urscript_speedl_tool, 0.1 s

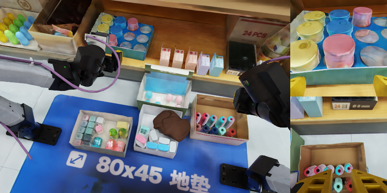R 293 479 255, 12 78 61, 98 1 -20, 17. L -140 535 486, 23 33 92, 97 1 -25, 75. Camera 703, 0 88 47, 100 0 0

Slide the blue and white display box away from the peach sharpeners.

speedl(in_tool([0.001, -0.005, 0.001, 0.00, 0.00, 0.00]), a=5) # right
rq_move(207) # right
speedl(in_tool([0.000, 0.000, 0.000, 0.00, 0.00, 0.00]), a=5) # left
rq_move(46) # left
